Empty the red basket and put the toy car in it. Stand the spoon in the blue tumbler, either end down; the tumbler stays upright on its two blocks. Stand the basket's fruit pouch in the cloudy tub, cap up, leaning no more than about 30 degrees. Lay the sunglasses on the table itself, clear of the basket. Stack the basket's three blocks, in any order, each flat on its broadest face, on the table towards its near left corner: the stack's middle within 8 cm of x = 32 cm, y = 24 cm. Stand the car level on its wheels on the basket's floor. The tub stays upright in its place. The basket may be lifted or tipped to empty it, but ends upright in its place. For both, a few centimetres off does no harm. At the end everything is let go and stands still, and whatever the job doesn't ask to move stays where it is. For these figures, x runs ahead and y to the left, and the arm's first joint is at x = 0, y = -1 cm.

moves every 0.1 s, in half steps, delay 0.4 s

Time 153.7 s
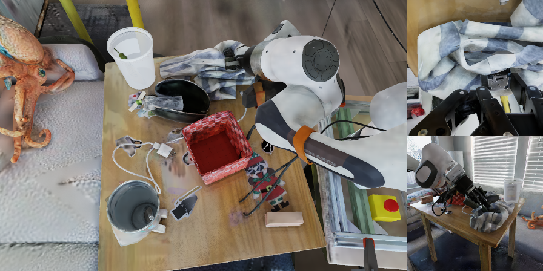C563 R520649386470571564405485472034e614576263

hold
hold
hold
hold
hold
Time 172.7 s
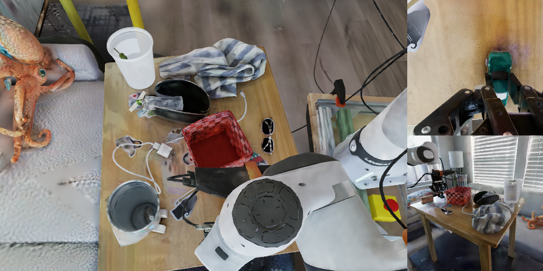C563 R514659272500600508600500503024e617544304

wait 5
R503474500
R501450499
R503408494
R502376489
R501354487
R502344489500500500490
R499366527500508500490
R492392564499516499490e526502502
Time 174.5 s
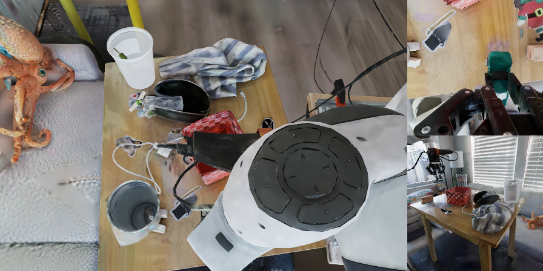C563 R512627275498600510600502496024e628545302

R494516582501516496490
R489516597501518496490
R492514581501514499490
R491512585501516499490
R490514589501516499490e483494515
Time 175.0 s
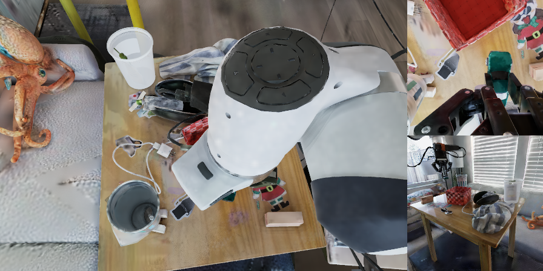C563 R510624290500600507599501484024e628544303

R486514602504518498490e481492518
R488514582504514498490
R485534577501514499490
R484552573501516499490
R484558567501514499490
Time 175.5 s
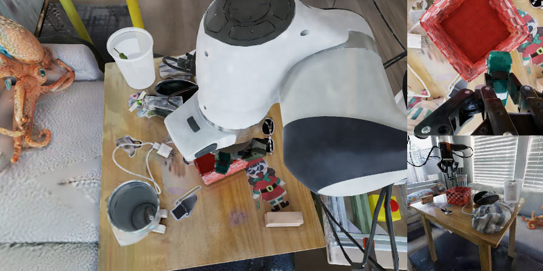C563 R508624304502600506596500473024e626544304

R486578553501510499490
R487594534501506499490
R491582519
R493590510
R493590507
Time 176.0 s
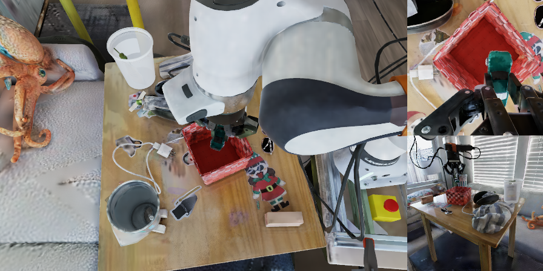C563 R507628317503600507594500465024e624543306

R492576509
R493574510
R493570510
R493560510
R493558507
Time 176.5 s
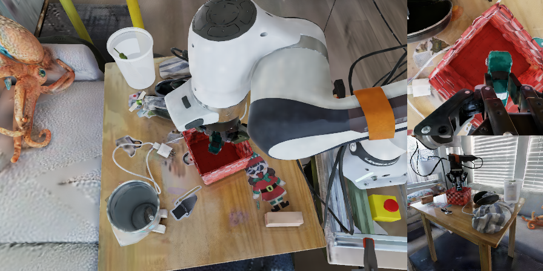C563 R506640319503600507593500463024e620542309

R495552506
R495550506
R495542506
R495538506
R495538506
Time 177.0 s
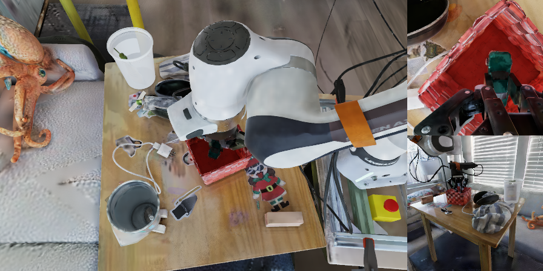C563 R506649319503600507593500463024e617542311

R495538506
R496540504
R496538504
R496532504
R496526504
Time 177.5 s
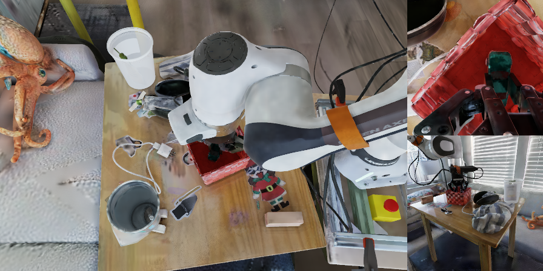C563 R506653319503600507593500463024e615541312

R496520504
R496518504
R497516503
R499512501
R497506500
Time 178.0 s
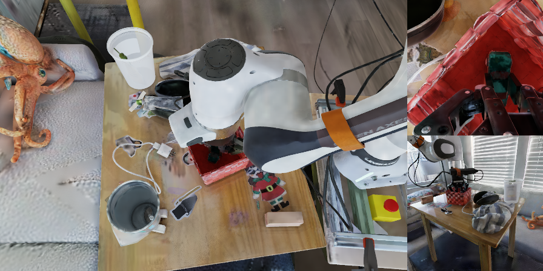C563 R506656319503600507593500463024e613541313

hold
hold
hold
hold
hold
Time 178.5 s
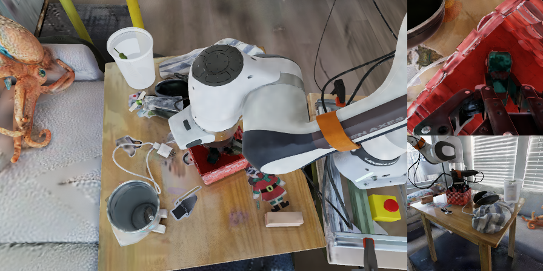C563 R505658320503600507593500463024e612541314

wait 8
R503500500500502500514
R503500500500502500510
R503500500500500500510
R503500500500500500505
hold
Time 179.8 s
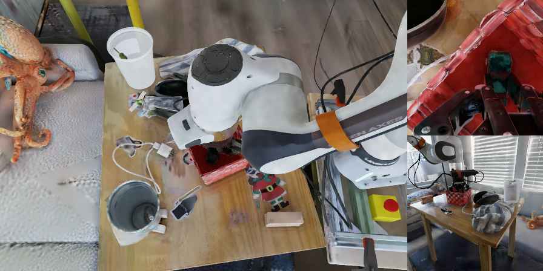C563 R505658320503600507593500463024e611541314

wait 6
R503480500
R503460500
R503420500
R503388497
R504364496497498500509
R508352494497498500509
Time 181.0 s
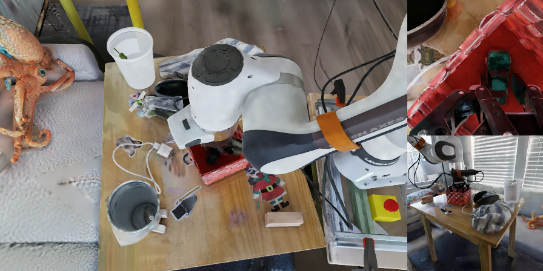C563 R505657320503600508593500462035e612541314

R522358491496496502536
R534368491494496500529
R537396490494496500540e552508486
R534420493494498500533
R520454494493498499525
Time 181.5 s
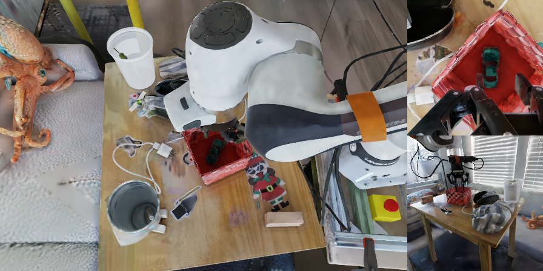C563 R506638321503599510592501461045e620542308

R510478495493498499516
R503494497491496497508
R500500497493496496500
R500500497491496497500
R497500497491498497500
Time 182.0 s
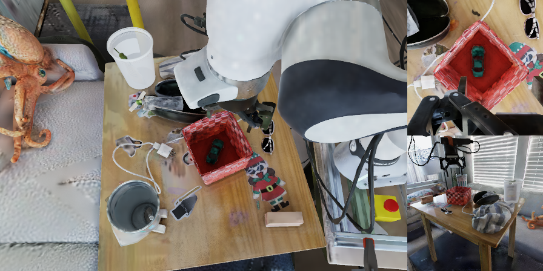C563 R511621320502599511592502461084e629544304

R497500497493498499500
R497502497
R496502496
R496502496
R497500497
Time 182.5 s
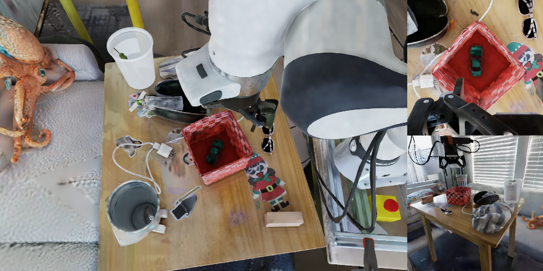C563 R512620320502600509592501462088e630545304

hold
hold
hold
hold
hold
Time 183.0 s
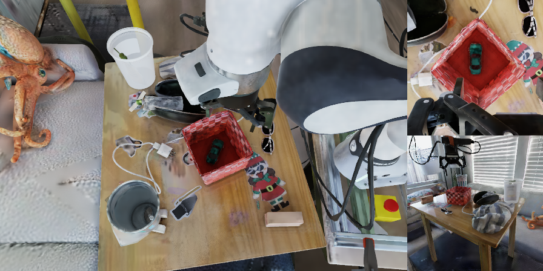C563 R512621319503600507593500463088e629544305

hold
hold
hold
hold
hold
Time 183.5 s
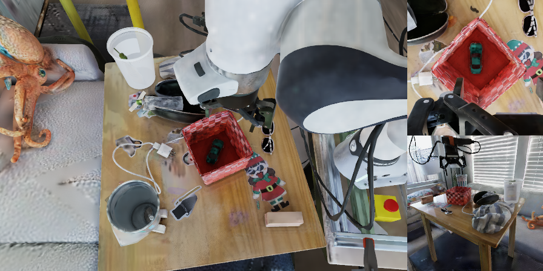C563 R511620319503600507593500463088e629544305

hold
hold
hold
hold
hold
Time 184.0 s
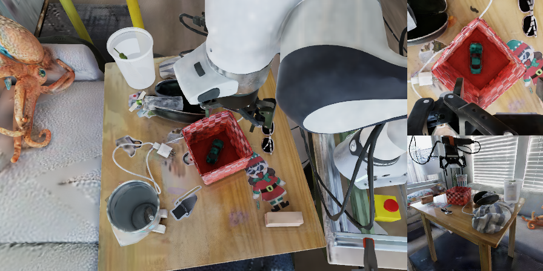C563 R511620319503600507593500463088e629544305

done
